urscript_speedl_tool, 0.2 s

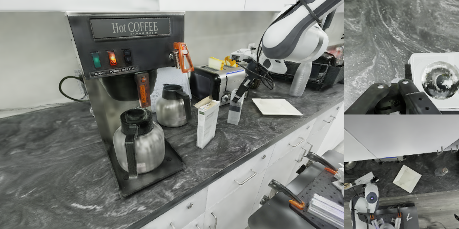R 271 294 653, -31 93 22, 58 0 82, 46. Camera 426, -1 49 87, 100 3 0

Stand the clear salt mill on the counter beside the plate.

speedl(in_tool([0.000, 0.002, -0.002, 0.00, 0.00, 0.00]), a=5)
rq_move(238)
